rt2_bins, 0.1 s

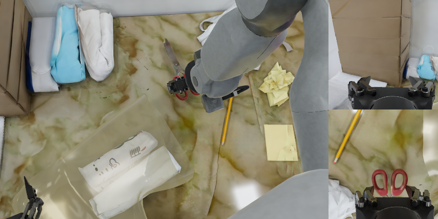R 476 -292 63, 38 -7 -92, 17 98 0, 74. L 420 214 206, 96 -14 -25, -15 -99 -2, 89. Camera 119 -5 1056, 30 -18 -94, -52 -85 0

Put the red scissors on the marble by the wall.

0 133 127 127 127 126 129 160 128 128 128 128 128 128 0
